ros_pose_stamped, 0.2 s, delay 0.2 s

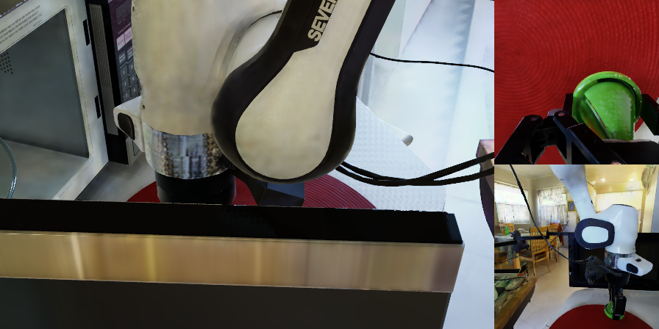R 499 -17 50, -1 0 -100, 9 100 0, 68. Camera 469 494 581, -2 -81 -59, -100 3 0
pose: {position: {x: 0.4992, y: -0.0174, z: 0.0497}, orientation: {x: -0.046, y: -0.999, z: -0.001, w: 0.006}}
gripper: {position: 0.0684}

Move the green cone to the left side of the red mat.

pose: {position: {x: 0.5024, y: -0.0020, z: 0.0099}, orientation: {x: -0.050, y: -0.999, z: -0.001, w: -0.001}}
gripper: {position: 0.0279}
